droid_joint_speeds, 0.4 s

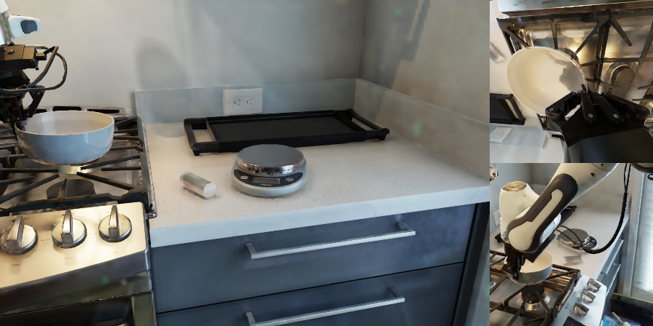R joints 18 20 0 -120 -7 150 -1, 596 190 124, 17 -1 -99, -40 91 -8, 5. Camera -89 -389 369, 91 19 -36, 21 -98 0

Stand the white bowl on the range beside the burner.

[-0.01, 0.07, 0.00, 0.00, -0.02, 0.07, 0.01, 1.00]
